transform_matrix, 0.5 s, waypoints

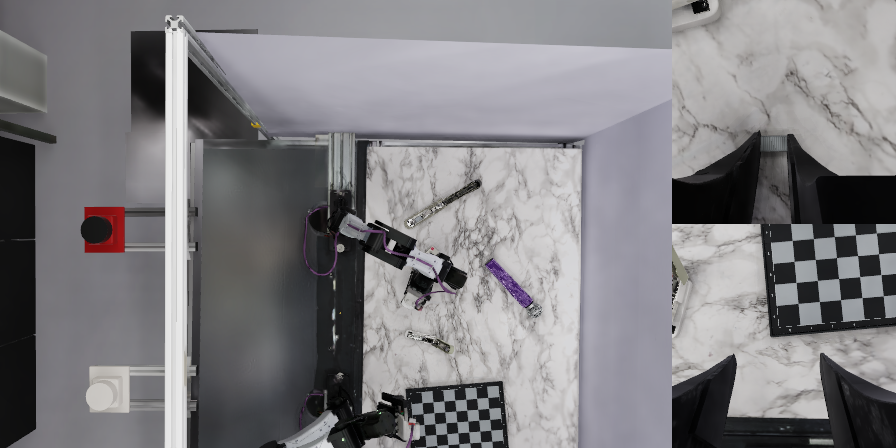R 195 -262 192, 79 1 -62, 2 -100 1, 68. L 235 63 19, -39 -71 -58, -88 48 1, 21. Camera 52 286 1995, -3 0 -100, 100 1 -3
right matrix: 0.619 0.020 0.785 0.195 0.020 -1.000 0.009 -0.262 0.785 0.010 -0.619 0.192; gripper: 0.068
left matrix: -0.270 -0.879 -0.392 0.235 -0.516 0.476 -0.712 0.063 0.813 0.010 -0.582 0.019; gripper: 0.021

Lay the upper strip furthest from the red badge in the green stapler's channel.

right matrix: 0.621 0.024 0.783 0.196 0.018 -1.000 0.016 -0.262 0.783 0.004 -0.621 0.193; gripper: 0.067
left matrix: -0.157 -0.938 -0.309 0.246 -0.558 0.343 -0.756 0.013 0.815 0.054 -0.577 0.099; gripper: 0.016
